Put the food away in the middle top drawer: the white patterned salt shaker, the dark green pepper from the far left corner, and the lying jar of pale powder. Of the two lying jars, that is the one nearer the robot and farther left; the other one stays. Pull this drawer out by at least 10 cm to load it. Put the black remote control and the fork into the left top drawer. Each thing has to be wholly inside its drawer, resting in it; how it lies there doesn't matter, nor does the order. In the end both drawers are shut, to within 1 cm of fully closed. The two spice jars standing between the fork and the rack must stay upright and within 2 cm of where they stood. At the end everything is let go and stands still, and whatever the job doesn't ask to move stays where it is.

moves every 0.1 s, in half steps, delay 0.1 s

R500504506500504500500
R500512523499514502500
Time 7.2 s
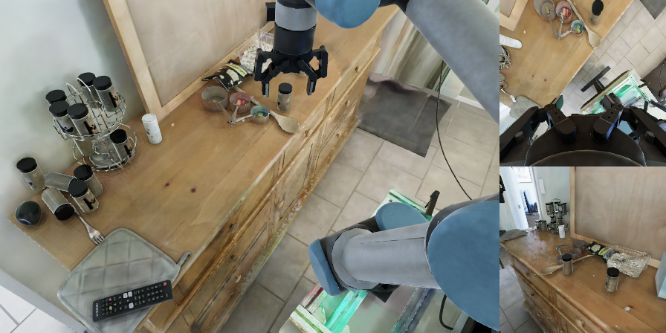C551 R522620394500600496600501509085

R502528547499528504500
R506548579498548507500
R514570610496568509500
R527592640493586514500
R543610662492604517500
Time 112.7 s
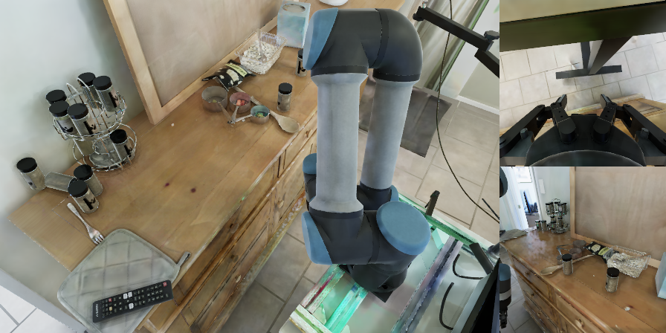C551 R560753384519597483426503433069

R402478553548468485500
R376470549555466490500
R352462541561464496500
R327452525565462504500
R309444505565462512500
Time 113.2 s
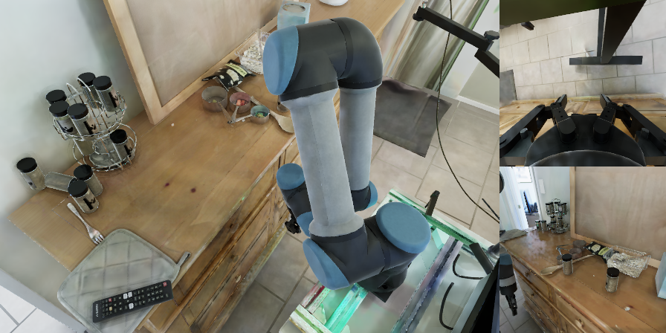C551 R545750391527596511439525425069

R296436479563462521500
R291432454561462529500
R295428430555464535500
R309428412548466539500
R327430401540470541500
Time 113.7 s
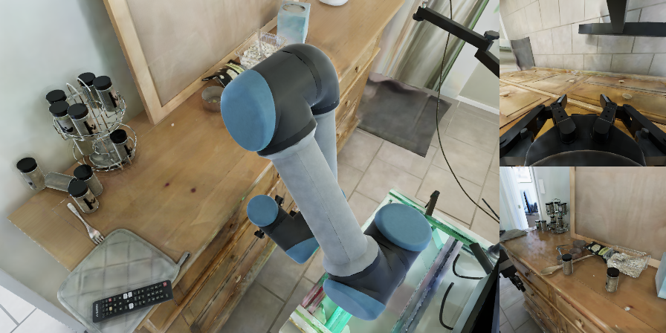C551 R516742387512589545450544425069

R354436400533474539500
R383446409524478535500
R415458429517484526500
R444470453511490518500
R466480474505494511500
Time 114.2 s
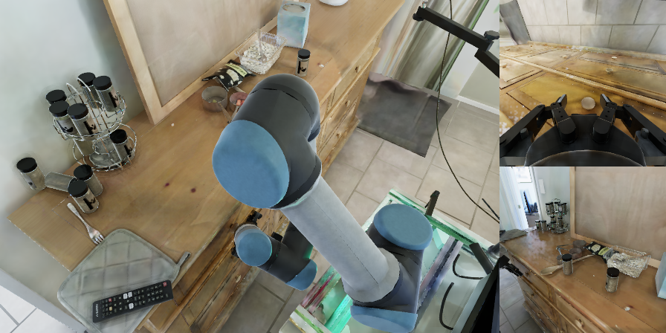C551 R495733373489580559452548426069

R480488487504498507500
R486492495
R491494498
R492496500
R494496502
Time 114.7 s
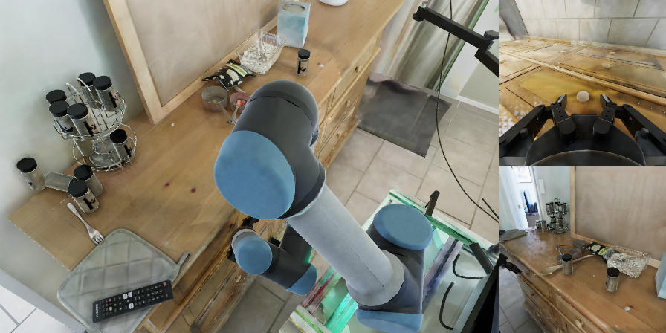C551 R493732371486579560452547427069

R496498501
hold
hold
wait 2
R500508506500500500492
R498518515499500498492
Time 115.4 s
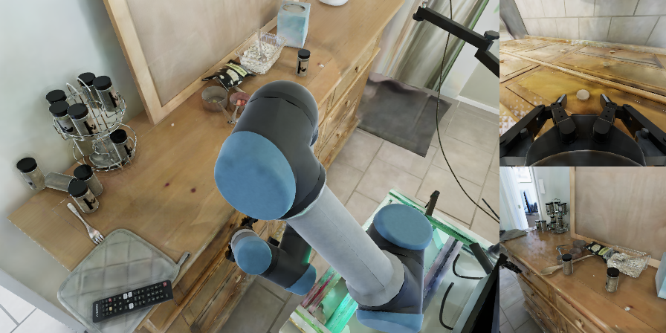C551 R493731371486579560451547427069

R495528522499500498492
R495536526
R493540529
R494542531
R494542531
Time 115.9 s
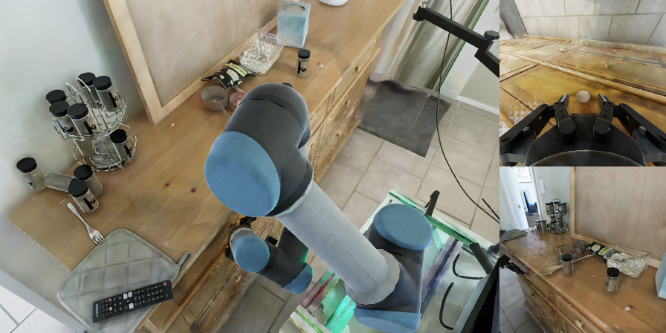C551 R491735374486579560451547427061

R496536524
R498526517
R501518510
R502512506498500501460
R503508503498500501460
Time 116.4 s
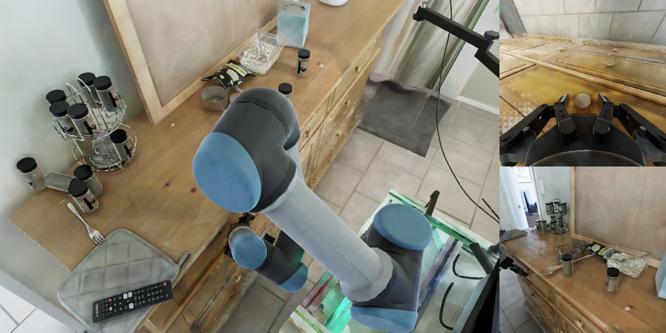C551 R490739377486579560451547427061

R502506501498500501460
R504504501
R504504499499500498460
R504502499499500498464
R500500500500500500466
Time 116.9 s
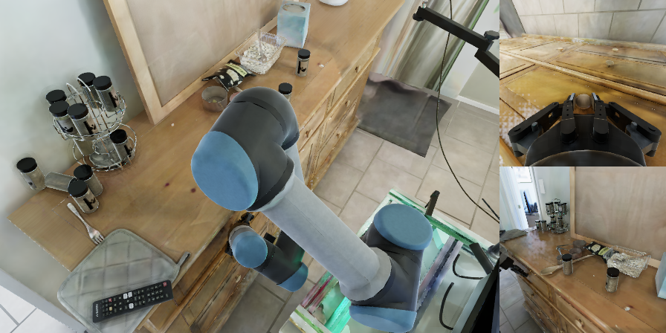C551 R491739378485579560451547427033

R500500500500500500466
R500500500500500500466
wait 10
R511500493
R521500486497502497490
R530500480497502497490
R539500475495504495490
R542502472494504493490
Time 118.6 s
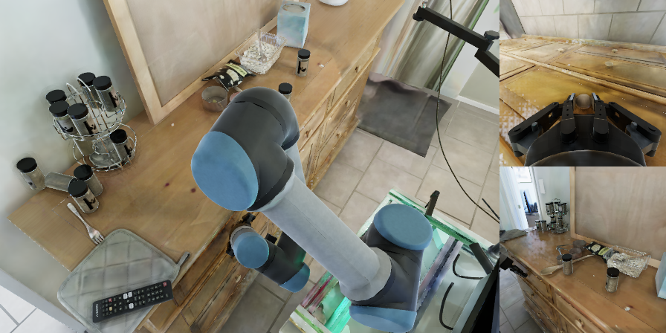C551 R493739377486579559451546426033

R546502469494504493490
R546502469494504493490
R544502472494504493490
R544502472494504493490
R544502470494504493490
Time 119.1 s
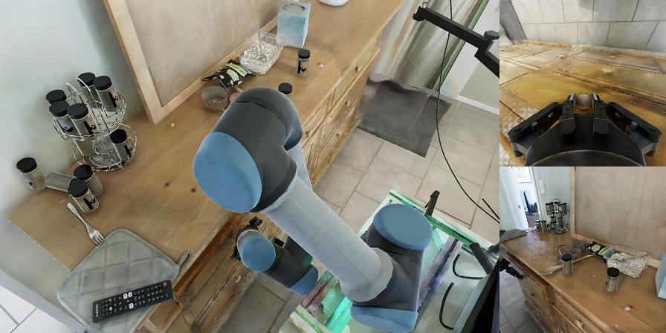C551 R498739373489581557450546426033

R546502469494504493490
R548502469494504493490
R550502468494502493490
R550504468494502491490
R550504468494502491490
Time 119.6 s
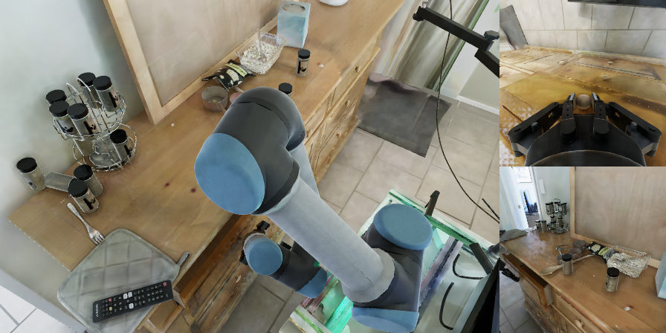C551 R504739369492583556450545426033

R546504469496502493490
R546504469496504491490
R548504469494504491490
R548504469494504491490
R550504468494504491490
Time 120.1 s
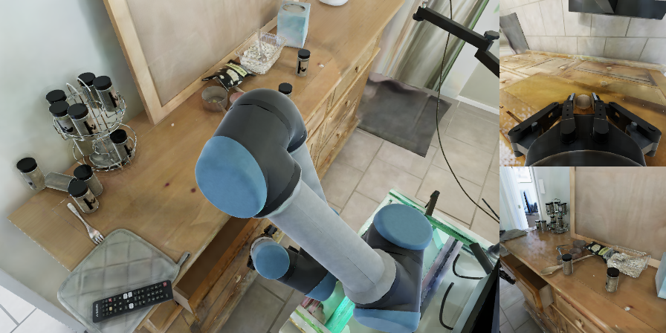C551 R510739365495584554450544426033

R552504468494504491490
R552506468494504491490
R551506466494504491490
R548506469494502491490
R537506476494502493490
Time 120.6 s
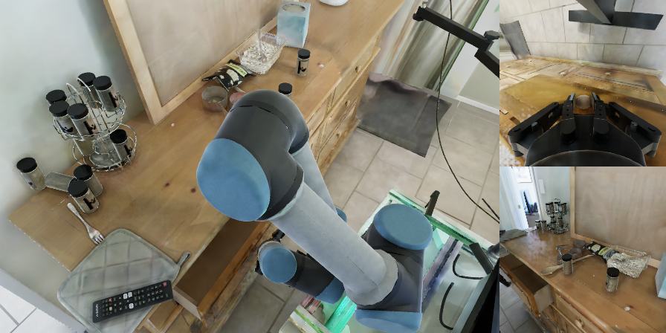C551 R516739361498586552450544426033

R528506482497500495490
R520506489497500495523
R514506492497500497523
R513506493497500497523
R511506495499500496523
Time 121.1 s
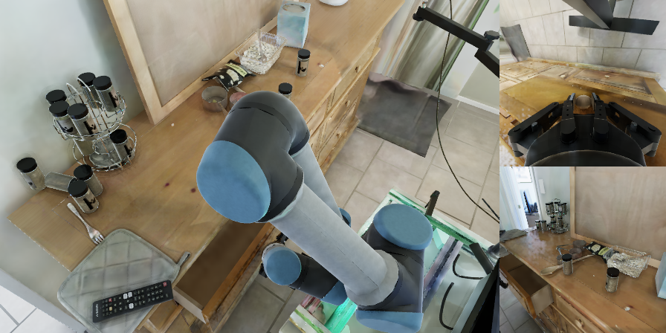C551 R518739360499586551450544425034

R511506495499500496522
R507502496499500498506
R505502497
R503500497
hold
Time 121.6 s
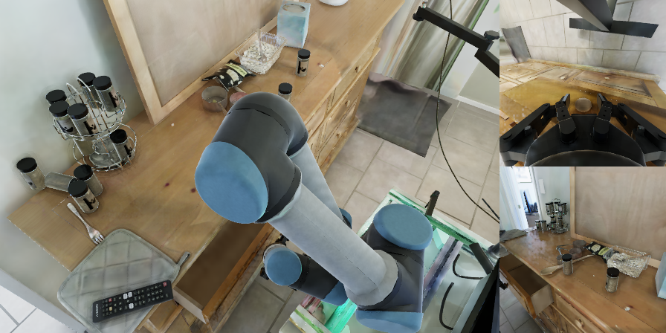C551 R519740359500586550450544425057

hold
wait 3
R496486499
R493476498
R493466496
R490458494
